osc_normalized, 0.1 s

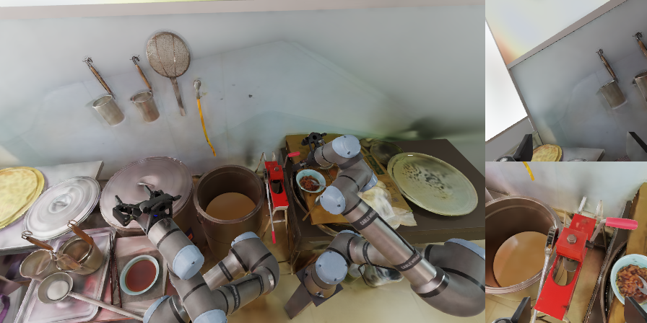R 372 -398 439, 53 0 -85, -2 -100 -1, 87. L 414 271 611, 95 32 3, 31 -88 -36, 88. Camera -105 140 1198, 60 -30 -74, -45 -89 0

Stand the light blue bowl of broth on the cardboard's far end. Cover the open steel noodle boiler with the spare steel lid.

[0.000, 0.000, 0.000, 0.000, 0.000, 0.000, -0.99, 0.166, 0.027, 0.034, -0.043, 0.056, 0.009, -1.00]
